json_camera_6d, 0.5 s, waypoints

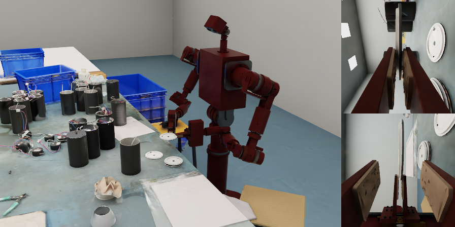R 0 94 1930, -7 35 -93, -1 94 35, 36. L 39 119 1868, -95 11 -28, 0 94 35, 5. Camera 843, 0 -94 -34
{"right": {"position": [0.000, 0.094, 1.930], "rotation": [-0.998, -0.030, 0.062, -0.006, 0.936, 0.353], "gripper": 0.036}, "left": {"position": [0.039, 0.119, 1.868], "rotation": [-0.300, -0.329, 0.895, 0.002, 0.938, 0.346], "gripper": 0.005}}

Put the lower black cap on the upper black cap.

{"right": {"position": [-0.008, 0.106, 1.902], "rotation": [-0.998, -0.027, 0.064, -0.003, 0.935, 0.354], "gripper": 0.020}, "left": {"position": [0.039, 0.119, 1.868], "rotation": [-0.300, -0.329, 0.895, 0.002, 0.938, 0.346], "gripper": 0.000}}
